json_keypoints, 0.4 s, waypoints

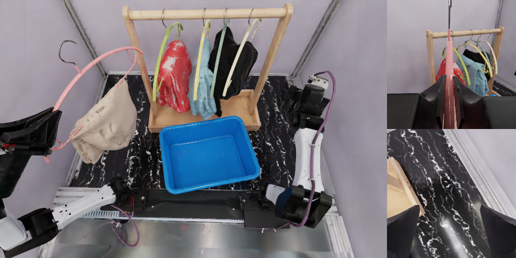R 323 -419 271, 77 -39 -50, -46 -89 0, 88. L 70 322 573, 80 -42 42, -47 -88 1, 11. Camera -194 -18 972, 50 3 -87, 3 -100 -1
{"right": {"points": [230.3, -371.2, 331.7, 347.2, -370.6, 271.4, 297.9, -466.4, 271.1]}, "left": {"points": [-26.3, 371.7, 522.3, 63.0, 307.7, 573.1, 77.6, 335.5, 572.7]}}

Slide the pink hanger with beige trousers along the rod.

{"right": {"points": [230.4, -371.2, 331.8, 347.3, -370.6, 271.5, 297.9, -466.5, 271.2]}, "left": {"points": [106.2, 246.7, 487.5, 209.2, 215.1, 541.1, 213.6, 234.6, 540.4]}}
